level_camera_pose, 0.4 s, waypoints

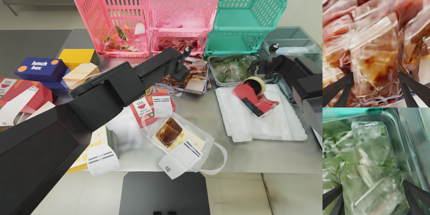R 516 513 509, 6 84 55, 99 0 -11, 96. L 71 496 461, 15 94 32, 76 10 -64, 80. Base. Camera 550, 0 87 49, 100 0 0
R629628377506584555599500489096 L518624365515594532576510436080 B500500500

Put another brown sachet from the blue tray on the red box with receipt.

R629628377506584554599500488088 L518624365515593532576510436070
